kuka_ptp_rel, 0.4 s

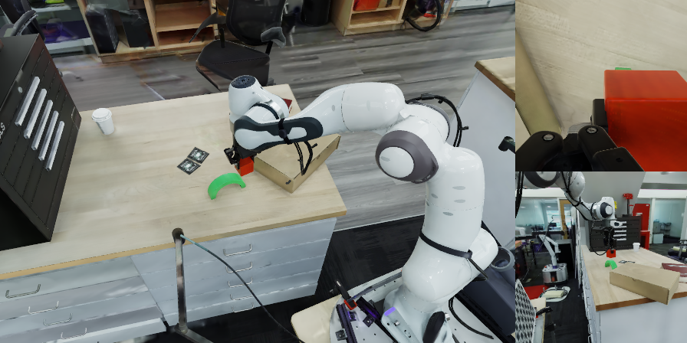R joints 8 23 23 -97 -11 121 27, 593 308 161, 4 0 -100, -12 99 0, 52. Camera -189 577 1057, 61 -25 -75, -38 -93 0

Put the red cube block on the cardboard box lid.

PTP_REL {A1 -7.85, A2 -3.10, A3 -2.10, A4 -7.22, A5 1.96, A6 4.41, A7 -15.08}
GRIP(12.4)
